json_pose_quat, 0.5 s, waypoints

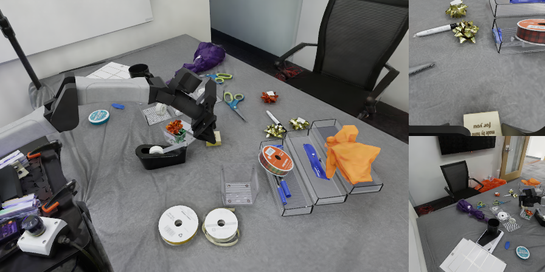R 650 -183 28, 60 -47 -65, -61 -79 1, 74. Camera 265 -733 624, 40 63 -67, 81 -58 -6
{"arm": {"position": [0.650, -0.183, 0.028], "rotation": [0.140, 0.859, -0.292, 0.396], "gripper": 0.074}}

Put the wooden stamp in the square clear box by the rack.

{"arm": {"position": [0.648, -0.183, 0.026], "rotation": [0.139, 0.861, -0.292, 0.393], "gripper": 0.037}}
